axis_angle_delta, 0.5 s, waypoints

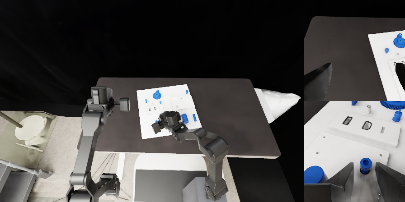R 405 3 32, 70 43 -57, 53 -85 0, 24. L 355 246 299, 78 0 -63, 1 -100 1, 70. Camera -95 24 945, 57 4 -82, 3 -100 -3

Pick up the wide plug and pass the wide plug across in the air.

right position: 5.6 -5.0 2.9; rotation: 0.20 -0.51 -0.83 6.8; gripper: 2.5
left position: 3.5 -9.8 -1.1; rotation: -0.22 0.91 0.36 10.8; gripper: 2.9
